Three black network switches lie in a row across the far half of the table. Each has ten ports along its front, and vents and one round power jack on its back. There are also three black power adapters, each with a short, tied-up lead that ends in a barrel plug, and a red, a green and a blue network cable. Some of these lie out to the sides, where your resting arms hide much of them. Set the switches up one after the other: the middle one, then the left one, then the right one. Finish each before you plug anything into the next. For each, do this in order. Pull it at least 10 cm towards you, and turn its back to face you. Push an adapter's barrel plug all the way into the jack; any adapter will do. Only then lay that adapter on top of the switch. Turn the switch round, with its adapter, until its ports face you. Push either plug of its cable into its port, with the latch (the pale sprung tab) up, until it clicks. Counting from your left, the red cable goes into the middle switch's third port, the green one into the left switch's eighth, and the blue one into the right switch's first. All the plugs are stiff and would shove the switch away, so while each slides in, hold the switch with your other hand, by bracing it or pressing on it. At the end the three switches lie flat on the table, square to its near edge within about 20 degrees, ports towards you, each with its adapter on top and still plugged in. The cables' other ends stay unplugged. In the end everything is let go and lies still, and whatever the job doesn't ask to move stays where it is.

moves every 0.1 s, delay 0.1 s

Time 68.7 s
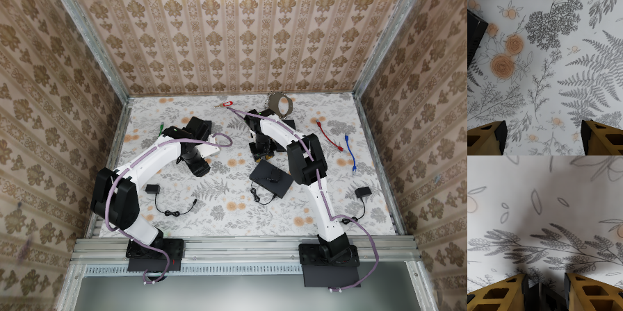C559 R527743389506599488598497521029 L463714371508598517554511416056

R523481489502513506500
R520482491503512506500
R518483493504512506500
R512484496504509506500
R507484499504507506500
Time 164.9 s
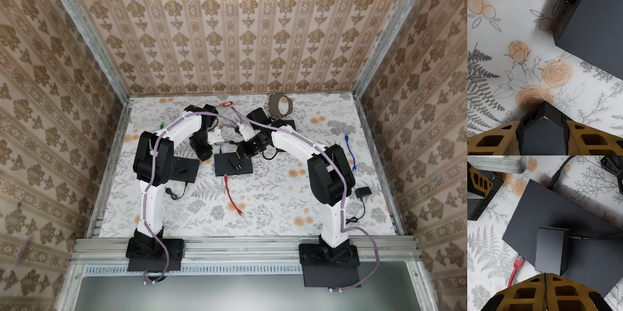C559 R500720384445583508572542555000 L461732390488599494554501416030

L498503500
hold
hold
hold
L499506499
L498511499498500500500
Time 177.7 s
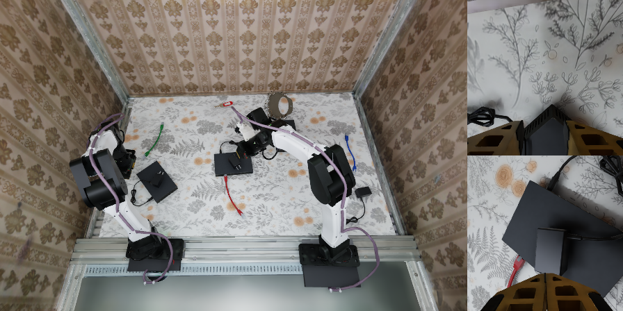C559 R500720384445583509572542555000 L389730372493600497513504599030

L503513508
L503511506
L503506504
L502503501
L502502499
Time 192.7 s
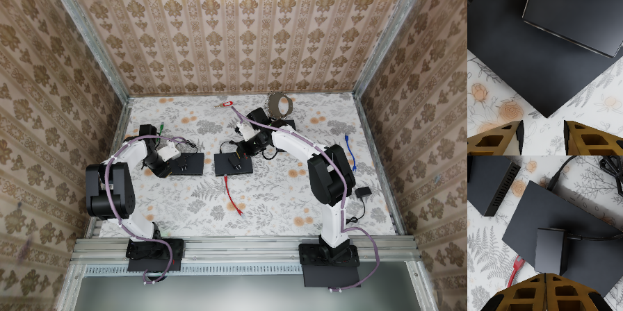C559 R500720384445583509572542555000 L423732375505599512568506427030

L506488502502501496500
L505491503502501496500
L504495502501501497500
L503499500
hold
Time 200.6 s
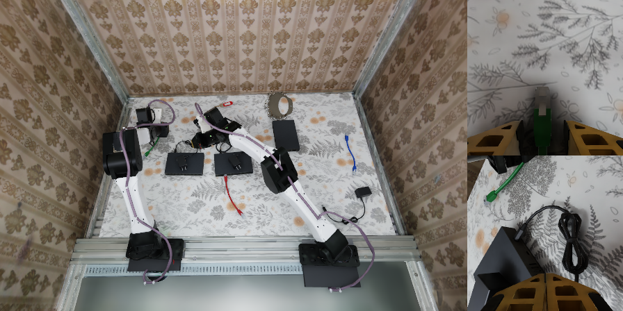C559 R450732406423563509557561555000 L410741437503573568600501494030

R504528496495500496500 L500498506
R504523496496500496500 L501498505
R503511498498500498500 L501498503
R502505498 L502499502
R502504498 L501499502
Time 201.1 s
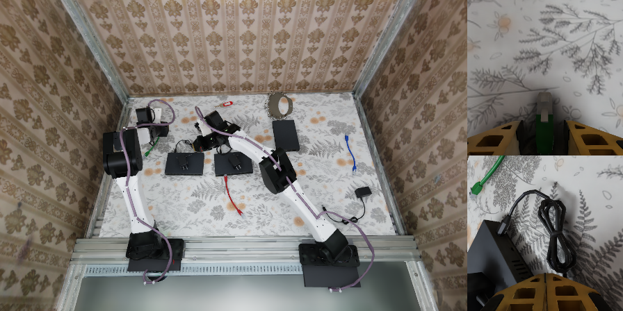C559 R450738405424565507558561554000 L410741438503572569600501494030

R502504498 L501499501
R502504499 L501499501
R502504499
R502504498
R502504499
R502504499
R502503499
R502503499
R502503499
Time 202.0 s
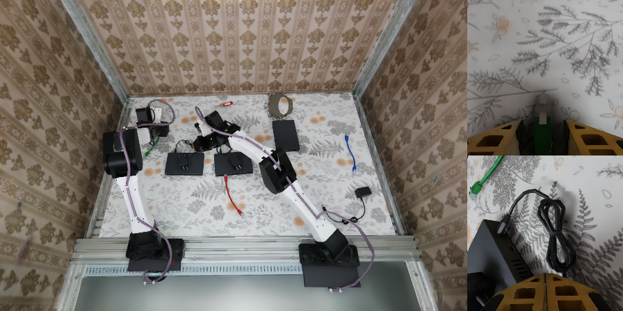C559 R450738405425565507558561553000 L410741439504572569600501493030

R501503499
R501502499
R501502499
hold
hold
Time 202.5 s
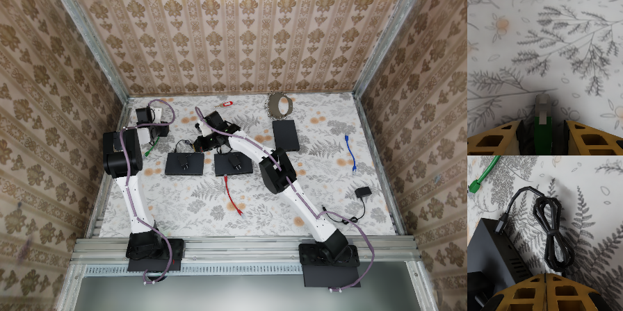C559 R451739405425566507559561553000 L410741439504572569600501493030

hold
hold
hold
R499498500
R499498500
R499498500 L500499500500500500470
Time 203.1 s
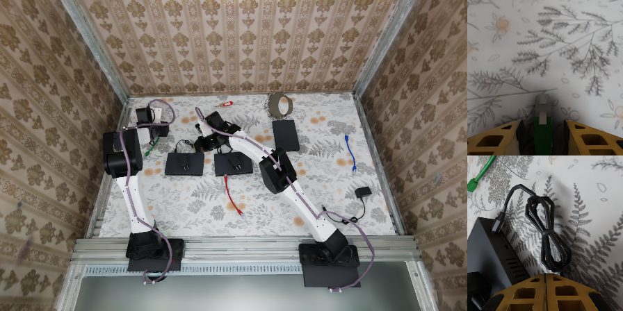C559 R451739404425566507559561553000 L410741439504572569600501493030

R499498501 L500499500500500500470
R500498501 L500499500500500500489
R500498501 L500499500500500500490
R499498501 L500499500500500500490
hold
R499498501
R500498501
R500498501
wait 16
R499496501 L500485501501500501490
R498492501 L500470502503500501490
R498490502502500501500 L499456503505500501490
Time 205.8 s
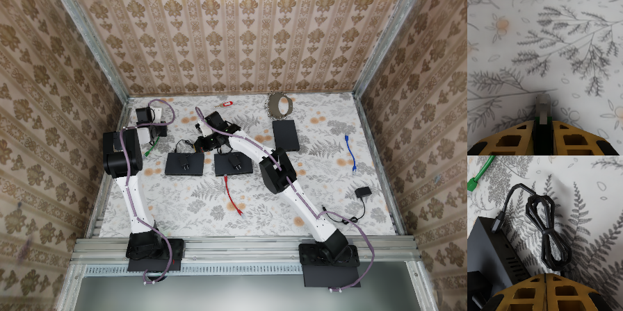C559 R451739404426567506559561552000 L410741439504572569600501493011

R496490503503500502500 L500453489506500501490
R496492503503500502500 L501455476506500501490
R496492503503500503500 L502471461504500501490
R497492503503500502500 L503489453
R497492503503500502500 L503498456
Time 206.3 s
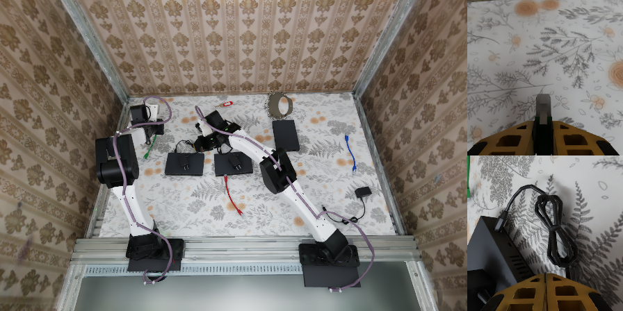C559 R452738404426567506560561552000 L411728431503570571600502494011

R497493503503500502500 L502497458
R497493503503500502500 L502490461505500501490
R497494502503500502500 L502487462506500501490
R497494502503500502500 L502487462507501501490
R497495502502500502500 L502489460506501501490
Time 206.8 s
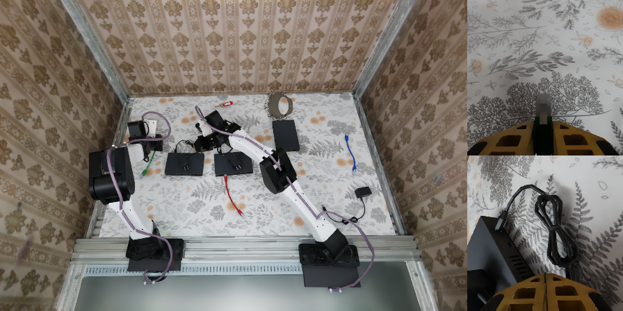C559 R452739404426567506560561552000 L411730412503572569600501494011

R497494501502500502500 L502492460505501501490
R496494501502500502500 L503493459505501501490
R496494501502500502500 L504494459505501502490
R496494500502500502500 L504496458504501501490
R496495500502499502500 L504496458504501501490
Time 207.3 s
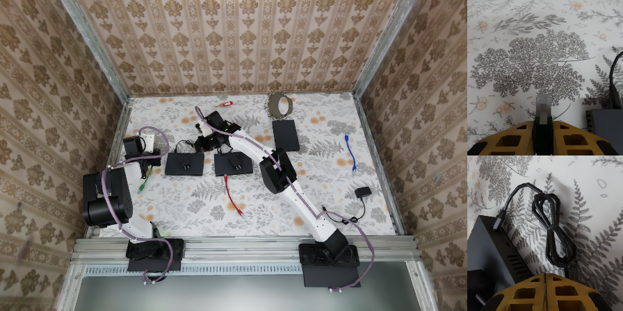C559 R452739404426567506560561552000 L412729394503571570600501494011

R496495500502499502500 L503497458504501501490
R496494499 L504499457
R496495499 L508503455
R496495499 L512507453
R496495498 L513510457497501500490
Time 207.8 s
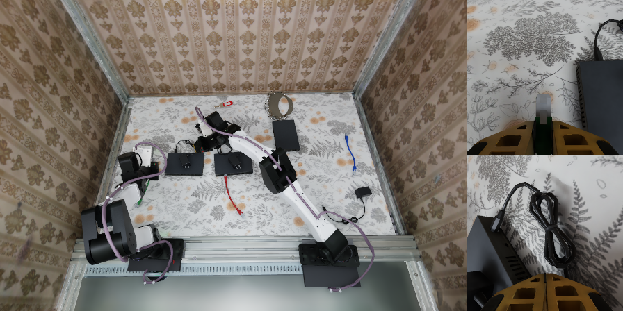C559 R451739404426567506559561552000 L413726379502567574600503495011

R497495497 L520514460496501499490
R497495496 L528517462495501498490
R497495496 L525519467495500498490
R497494495 L527521473494497498490
R497493495 L529523479493494498490
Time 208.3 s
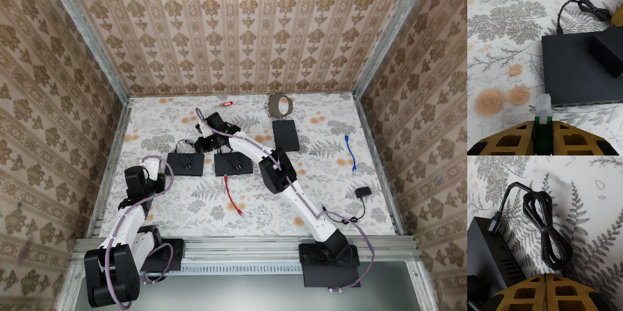C559 R451740404425566507559561553000 L422726367507565575599503489011

R497493494 L532524481493494498490
R497493494 L528523484494491499490
R497494494 L523522487495488500490
R497494494 L523522489495488501490
R497494493 L511517494498488501490
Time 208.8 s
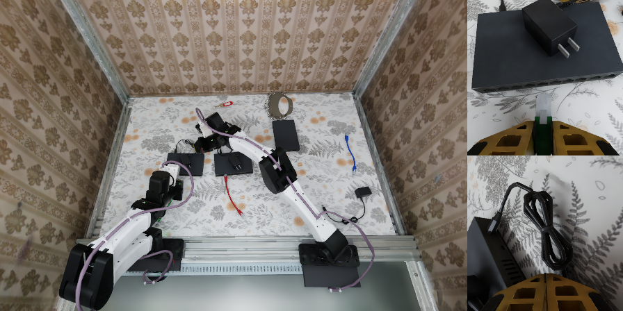C559 R451740404425566507559561553000 L440732361512571569599499483011

R497494493499499499500 L507508500502487500490
R497495493 L508500506506488499490
R497494493 L512500506505491500490
R497495493 L512498507506492500490
R497495493 L510493510507491499490
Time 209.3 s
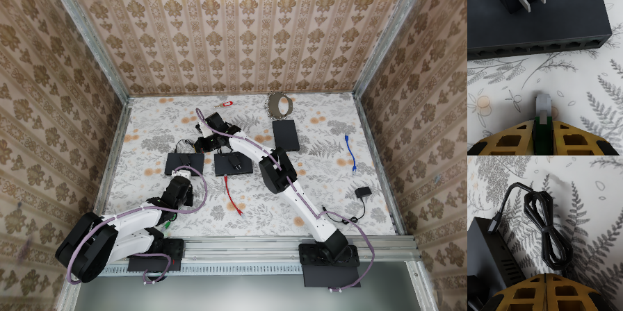C559 R451740404425566507558561553000 L447740357507577563599502487011

R497495493 L508492510507492498490
R497495493 L503492509507492499490
R498496495 L499494511506493499490
R498496498 L498495512506494500490
R500496501 L498495514506495500490
